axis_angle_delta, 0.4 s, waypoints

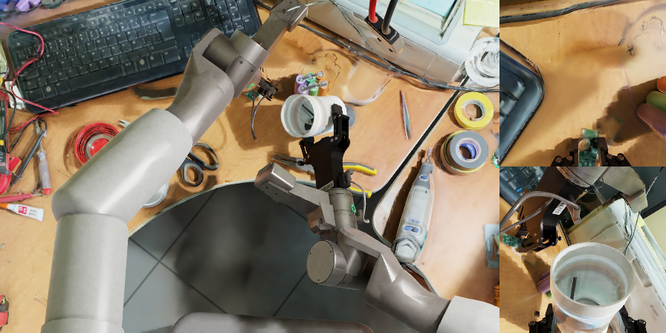R 513 -40 84, 96 13 -24, 27 -58 77, 64. L 600 71 13, 24 -16 -96, -55 -84 1, 20. Camera 115 57 1264, 26 2 -97, 7 -100 0

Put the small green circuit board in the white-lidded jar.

right gripper: 2.4
left position: -0.7 0.8 2.4; rotation: 0.74 0.62 -0.24 0.8; gripper: 0.0
